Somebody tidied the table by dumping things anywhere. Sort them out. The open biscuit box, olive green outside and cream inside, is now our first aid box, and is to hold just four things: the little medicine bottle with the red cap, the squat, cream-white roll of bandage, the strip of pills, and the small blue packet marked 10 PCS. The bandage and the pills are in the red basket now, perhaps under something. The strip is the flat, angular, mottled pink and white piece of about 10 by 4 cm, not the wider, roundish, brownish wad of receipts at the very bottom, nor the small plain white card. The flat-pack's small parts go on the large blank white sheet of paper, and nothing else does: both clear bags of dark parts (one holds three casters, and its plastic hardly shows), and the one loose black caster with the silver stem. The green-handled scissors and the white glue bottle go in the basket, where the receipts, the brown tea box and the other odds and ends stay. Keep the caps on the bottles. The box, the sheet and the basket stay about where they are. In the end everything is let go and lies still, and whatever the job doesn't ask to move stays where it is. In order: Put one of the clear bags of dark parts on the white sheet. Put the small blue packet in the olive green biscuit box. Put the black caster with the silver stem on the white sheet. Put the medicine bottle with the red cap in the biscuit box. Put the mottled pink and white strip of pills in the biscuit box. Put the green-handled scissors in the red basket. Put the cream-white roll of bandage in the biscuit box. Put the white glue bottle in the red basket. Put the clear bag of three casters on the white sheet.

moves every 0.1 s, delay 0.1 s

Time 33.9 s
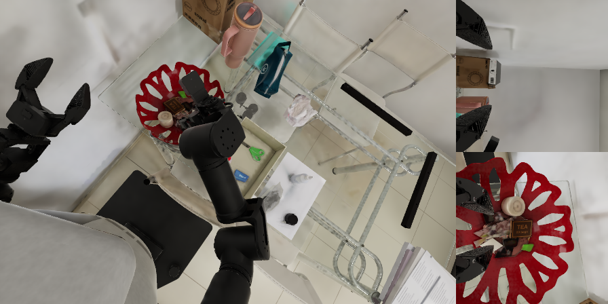C575 R493680321467587537575501566054e525633222 L431617321554471579582498443092e342613213

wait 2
R497513503500497500495
R495526506500494499495
R494538504498493500500
R493543505498493500500
R494538503498497499500
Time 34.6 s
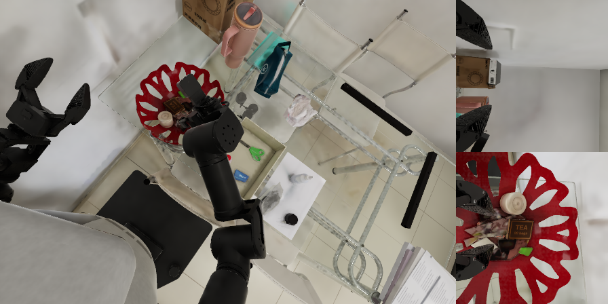C575 R491690324464587535569499572050e523634222 L431617321554471579582498443092e342613213

R494531501e497498504
R494524502e500496505
R500520503
R500511502
R499504499
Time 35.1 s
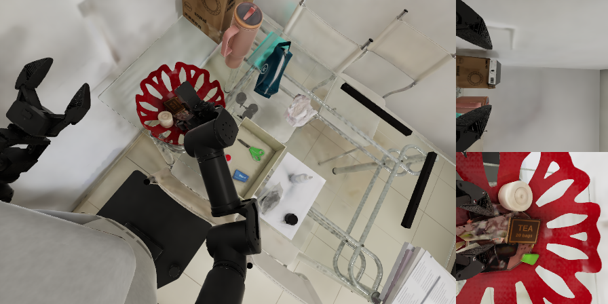C575 R489703326464587533568500573050e520634224 L431617321554471579582498443092e342613213

R500501499
hold
R500501499
R500501498
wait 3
R500501500500500500460
R499500500500500500460
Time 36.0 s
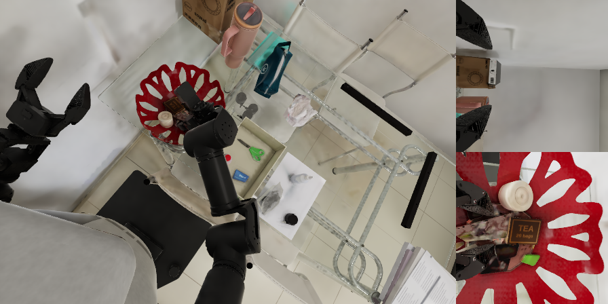C575 R489704326464587533568500573045e520634224 L431617321554471579582498443092e342613213

R500500500500500500461
R501500500500500500464
R500500500500500500464
R500500500500500500464
R500500500
R508493495
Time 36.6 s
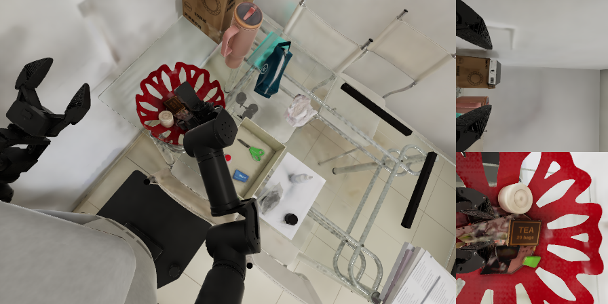C575 R488704326464587533568500573038e521634224 L431617321554471579582498443092e342613213

R516485490
R516464490
R513445492
R517433492e534479498
R524434487502500500490e537475495
